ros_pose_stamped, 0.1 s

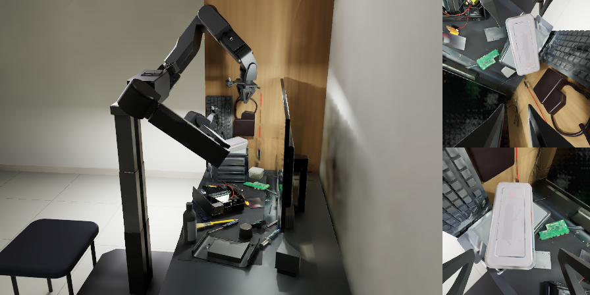R 261 179 254, 54 54 -64, 71 -70 1, 99. L 387 212 424, -11 12 -99, -50 85 16, 29. Camera 477 -1704 884, -10 93 -34, 99 10 0
right_pose: {position: {x: 0.2613, y: 0.1785, z: 0.2542}, orientation: {x: -0.836, y: -0.351, z: -0.391, w: 0.160}}
right_gripper: {position: 0.0993}
left_pose: {position: {x: 0.3865, y: 0.2118, z: 0.4238}, orientation: {x: 0.261, y: -0.962, z: -0.072, w: 0.040}}
left_gripper: {position: 0.0285}

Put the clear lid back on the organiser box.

right_pose: {position: {x: 0.2585, y: 0.1774, z: 0.2540}, orientation: {x: -0.838, y: -0.350, z: -0.384, w: 0.165}}
right_gripper: {position: 0.1000}
left_gripper: {position: 0.0287}
